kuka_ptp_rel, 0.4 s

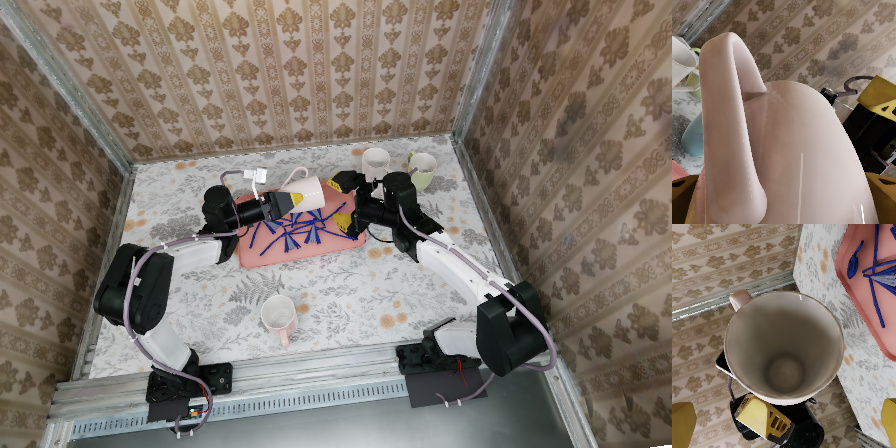R joints 19 70 46 5 -32 94, 324 -82 253, 56 78 -28, -35 -8 -93, 92. L joints -27 99 50 52 51 -52, 356 8 235, 26 -96 3, -61 -15 78, 75. Camera -192 -49 961, 54 -4 -84, -10 -100 -2

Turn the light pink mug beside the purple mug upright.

R: PTP_REL {A1 0.10, A2 -0.08, A3 -0.30, A4 0.33, A5 0.05, A6 0.13}
R: GRIP(93.0)
L: PTP_REL {A1 0.06, A2 0.23, A3 0.00, A4 0.43, A5 0.16, A6 -0.08}
L: GRIP(33.7)
